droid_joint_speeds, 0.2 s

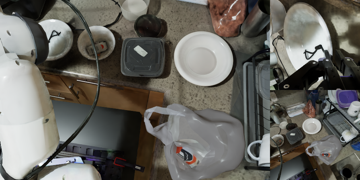R joints 104 55 37 -97 -70 93 64, 501 276 37, 23 -70 -67, -23 63 -74, 18. Camera 66 -196 1036, 28 3 -96, 12 -99 0

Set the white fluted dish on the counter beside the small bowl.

[0.00, 0.00, -0.01, 0.00, 0.00, 0.00, -0.01, 0.59]
